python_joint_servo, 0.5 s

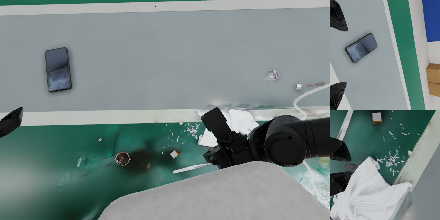R joints 93 -133 -51 -127 -116 18 -50, 274 -124 16, 19 12 -97, 54 -84 1, 20. L joints 11 15 44 -132 -19 55 -80, 383 438 207, 76 -31 -57, -38 -93 1, 92. Camera 153 28 851, 30 0 -95, 0 -100 0
right.servo_j([1.622, -2.327, -0.893, -2.213, -2.022, 0.315, -0.874])
right.gripper.move(0.020)
left.servo_j([0.193, 0.254, 0.775, -2.307, -0.326, 0.967, -1.405])
left.gripper.move(0.092)

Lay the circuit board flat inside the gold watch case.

right.servo_j([1.628, -2.330, -0.891, -2.206, -2.018, 0.312, -0.870])
right.gripper.move(0.018)
